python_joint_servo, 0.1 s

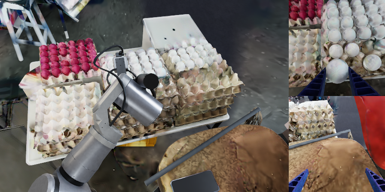R joints 42 -55 -7 -133 -23 2 -65, 334 -318 272, 92 26 -29, 26 -97 -3, 103. L joints -53 47 -17 -93 27 90 44, 586 323 348, 67 24 -71, 33 -94 0, 41. Camera 126 224 953, 60 2 -80, 12 -99 6
right.servo_j([0.740, -0.951, -0.120, -2.321, -0.399, 0.030, -1.134])
right.gripper.move(0.103)
left.servo_j([-0.924, 0.825, -0.291, -1.621, 0.464, 1.564, 0.760])
left.gripper.move(0.041)

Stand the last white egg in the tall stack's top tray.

left.servo_j([-0.957, 0.796, -0.314, -1.593, 0.444, 1.567, 0.749])
left.gripper.move(0.034)
